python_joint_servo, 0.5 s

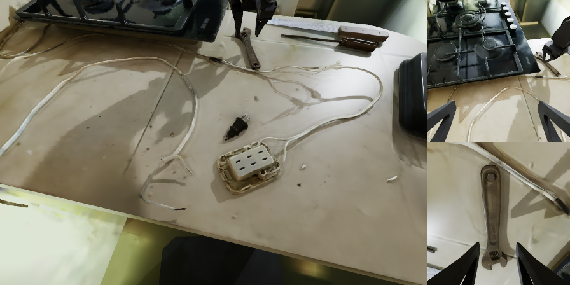R joints -102 8 116 -63 55 40 -70, 680 -57 45, 0 0 -100, -13 99 0, 43. L joints 62 -54 -22 124 70 28 -88, 538 263 266, 76 -32 -57, -38 -92 0, 99. Torso joints 13. Base. Camera 216 24 304, 51 1 -86, 0 -100 -1
right.servo_j([-1.780, 0.148, 2.020, -1.106, 0.959, 0.702, -1.222])
right.gripper.move(0.043)
left.servo_j([1.090, -0.951, -0.392, 2.159, 1.214, 0.493, -1.541])
left.gripper.move(0.099)
torso.move(0.013)
base.move(0.000, 0.000, 0.000)

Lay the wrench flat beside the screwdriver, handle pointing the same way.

right.servo_j([-1.727, 0.159, 2.019, -1.094, 1.002, 0.683, -1.198])
right.gripper.move(0.041)
